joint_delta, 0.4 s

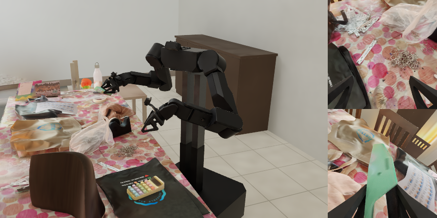R joints 42 23 -55 -122 -25 27 23, 329 -488 181, 93 -20 -30, -5 -90 43, 44. L joints 30 -35 -23 103 54 -23 -64, 580 149 183, 49 -60 -63, -80 -60 -5, 89. Torso joints 80. Base. Camera 1553 1137 778, -70 -63 -34, -67 74 0

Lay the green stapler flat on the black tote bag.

R503544534478553548469456 L500522473538468481501501 B500500500
